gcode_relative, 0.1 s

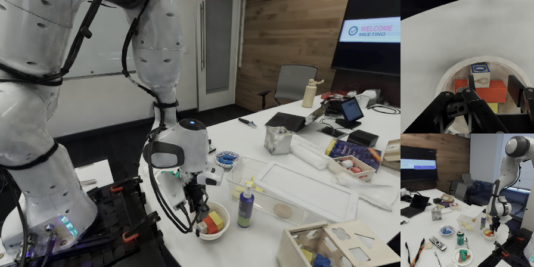R 351 -102 99, -1 -1 -100, 3 100 -1, 45. Camera 136 -516 652, 45 77 -46, 86 -51 -2

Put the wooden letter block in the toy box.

G91 G1 X0.4 Y-0.1 Z0.7 A0.0 B0.0 C0.0 S44.6
